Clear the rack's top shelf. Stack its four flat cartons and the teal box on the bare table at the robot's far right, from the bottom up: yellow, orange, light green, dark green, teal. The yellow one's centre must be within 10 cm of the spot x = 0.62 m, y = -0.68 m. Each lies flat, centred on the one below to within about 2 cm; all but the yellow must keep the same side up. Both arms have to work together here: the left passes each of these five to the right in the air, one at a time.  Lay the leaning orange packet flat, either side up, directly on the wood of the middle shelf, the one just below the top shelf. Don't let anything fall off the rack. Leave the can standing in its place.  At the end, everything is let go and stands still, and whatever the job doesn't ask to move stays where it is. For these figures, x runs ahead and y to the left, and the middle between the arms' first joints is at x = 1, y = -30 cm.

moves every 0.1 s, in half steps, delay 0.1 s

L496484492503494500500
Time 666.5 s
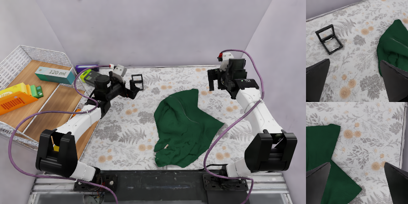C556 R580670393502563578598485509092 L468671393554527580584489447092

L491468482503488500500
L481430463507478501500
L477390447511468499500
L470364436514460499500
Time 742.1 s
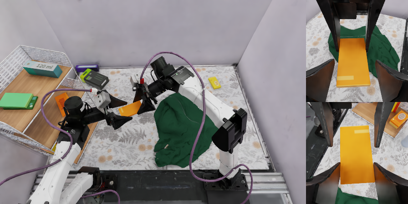C556 R476654346414539466464501593054 L472651343592507539539499408075

R552496522500514500490 L464464493500474500516
R573498535500522500490 L449448496502460501516
R566496537502522501490 L455448501502464501512
R565498544503524503490 L458454509499462502500
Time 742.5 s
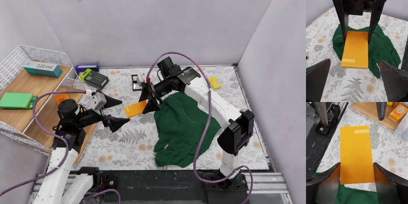C556 R484655348413540471470503595054 L467646341588506547547500412090

R560506547503526503490 L462466518497462500500
R568518556502530501490 L458472528494458501500
R574520564500534500490 L454466527497456500500
R574516570503536500490 L453456526500454500500
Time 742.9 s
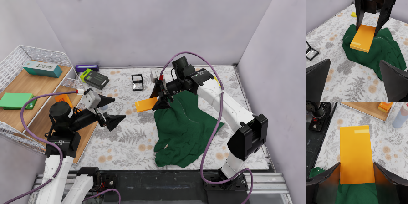C556 R495656353409539482482502598054 L463641342580507560560500420090

R573516569503536500490 L453454526502454501500
R553514555504528498490 L462464520502462501500
R555516556503528497490 L462466520502462501500
R559518560503530497490 L462464518502462501500
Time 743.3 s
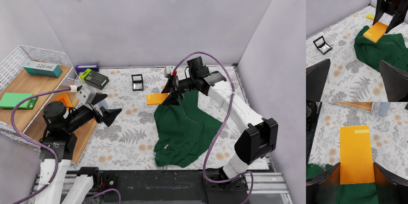C556 R505657361407537496497502600054 L458636345568507573573499432090

R573524566503534497490 L459456518503460500500
R561522558501530496490 L464458515504466501500
R561518558504530495490 L463460516504466501500
R561518558504532495490 L462462518504464501500
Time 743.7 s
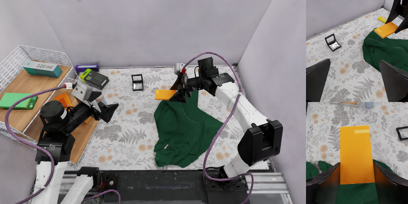C556 R515660368408537509510503599054 L454632346557508582582499443090

R574524564502536494490 L458456519504460501500
R563520558501532496490 L463460519504466501500
R564518561504532495490 L461464519503464500500
R565520559503532497490 L456468518502462501500
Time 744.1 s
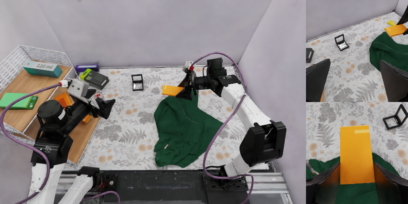C556 R524662375410537521524502597054 L450628347546507588589500454090

R577522567501536496490 L455464517502458501500
R566518558501532496490 L460464514504464501500
R565522559502532494490 L455464510504462501500
R562536560501534496490 L450466507503458500500
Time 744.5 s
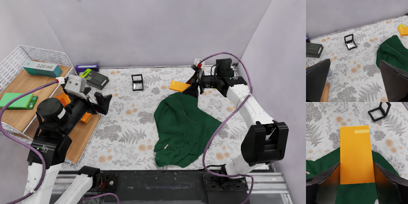C556 R533664381413537533536502593054 L446625349534509594594500466090

R573544566501538496490 L448462503503456500500
R579554574501544496490 L445458504506452499500
R576556577501546496490 L441460502506450499500
R569560573501544496490 L439464501504450501500
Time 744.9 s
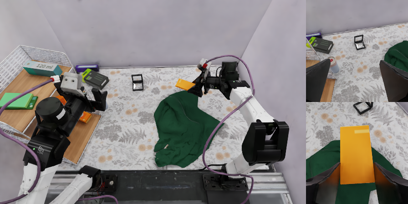C556 R542670387419538545550502587054 L442621349519509598598500481090

R569564576501546496490 L436462501504448501500
R574570580501546496490 L436462499504448501500
R574574580500546497490 L437462497504450498500
R577578580500548497490 L437462497504448498500
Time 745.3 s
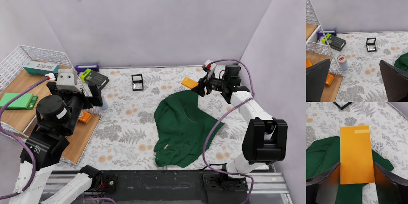C556 R550677394428538559564502577054 L436618349500509600600501500090

R578578578500548497490 L437462494504448498500
R578572578501548496490 L440464494504450501500
R580570579501548496490 L440464491503450500500
R582572576501550496490 L438464490503450500500
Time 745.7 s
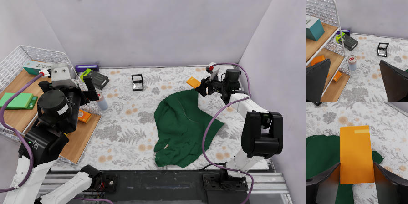C556 R559686401440539570577502564054 L430614349480508598598501520090

R582570574503550497490 L442464488504452498500
R583574572503550497490 L442466488504452501500
R586574572503550497490 L443468487503452500500
R584570571503550497490 L445468485503452500500
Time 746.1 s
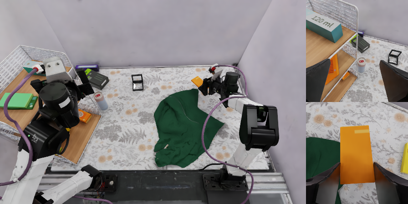C556 R567695409454540579587502549054 L423610349462508592592501538090

R580562564503546497490 L439468480503448500500
R573552559504544495490 L430472475502442501500
R560530547505534497490 L416480466502438501500
R546514538507524495490 L405488457502434501500
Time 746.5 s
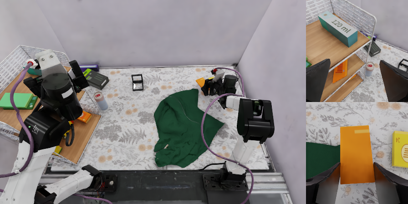C556 R574705415467542585594503535054 L417606348444508583583500556090

R536500532507518495490 L399498449502434501500
R530498530507514495490 L400498445503434503500
R528500529505514497490 L404498446503436503500
R527500527505512497490 L406496447503436503500
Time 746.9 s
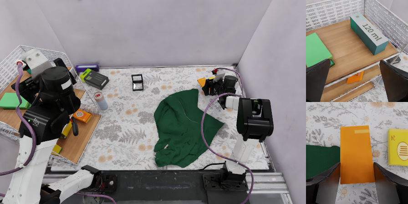C556 R576706416471541586595502531054 L404606343423508563563500578090

R524500525505510497490 L410498448500438503500
R518500515504508498490 L418498452500442503500
R509500508 L440496460500454503500
L450494461502460504500
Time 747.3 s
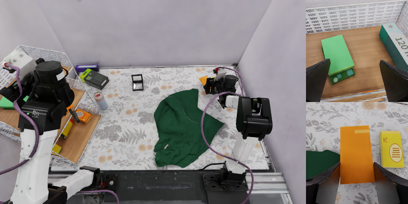C556 R579706419476540588596501526054 L391607338408508539539501592090

L457492464503466503500
L457494464502466504500
R497502497 L463492466500470503500
R497502497 L470490467502474504500
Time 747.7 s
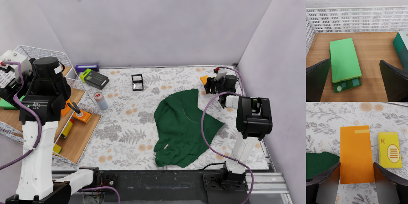C556 R580706419477539589597500525054 L385609337404509526526502596090

R496502499 L479488472502480504500
R497502497 L481490473502480504500
R497502497 L479492475500480503500
L476492475500478503500
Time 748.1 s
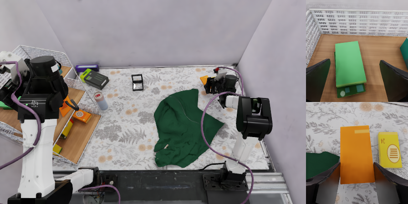C556 R580706419477539589597500525054 L383609335403509521521502598090

L476492472499478504500
L482490475499482504500
L489490475499484504500
L494490479499488504500
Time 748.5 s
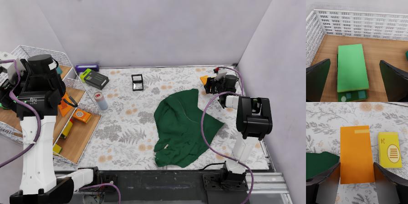C556 R580706419477539589597500525054 L380609334402509515515501599090

L495490481499488504500
L495490481499490504500
L495490481501490506500
L496490483500490503500
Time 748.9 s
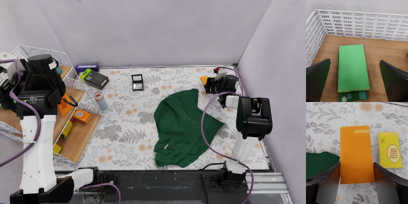C556 R580706419477539589597500525054 L379609334401509513513502599090

L496492486500492503500
L498494490
L498500496
hold
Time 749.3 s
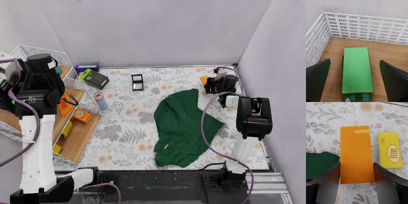C556 R580706419477539589597500525054 L379607332401507509509501600090

hold
hold
L500504503
hold
hold
L500504503
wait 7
